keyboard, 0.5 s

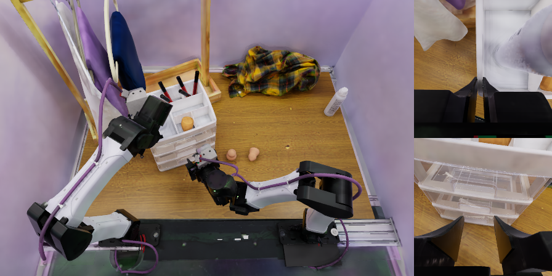R -37 812 390, -49 12 87, 86 -8 50, 51. L -190 716 422, -27 70 66, 93 0 38, 8. Camera 958, 0 87 50, 100 0 0

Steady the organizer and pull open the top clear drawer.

R> a10 f5 w2 i1 e2 j1 L> x8
